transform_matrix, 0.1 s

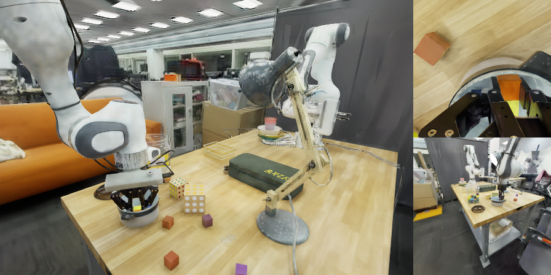R 504 -39 29, 0 0 -100, -71 70 0, 25. Camera 143 -477 440, 84 46 -29, 49 -87 1
matrix: -0.704 -0.711 0.002 0.504 -0.711 0.704 -0.003 -0.039 0.000 -0.004 -1.000 0.029; gripper: 0.025

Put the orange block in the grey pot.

matrix: -0.711 -0.703 0.004 0.505 -0.703 0.711 0.000 -0.039 -0.003 -0.003 -1.000 0.035; gripper: 0.000
